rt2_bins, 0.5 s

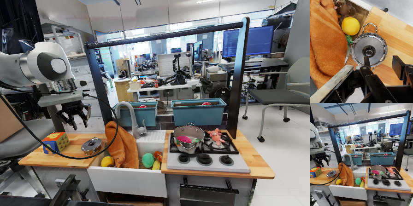R 619 77 157, 1 -1 -100, -47 88 -2, 42. Camera 190 -370 423, 92 19 -35, 16 -98 -11

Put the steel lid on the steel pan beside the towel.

0 128 128 128 129 128 128 135
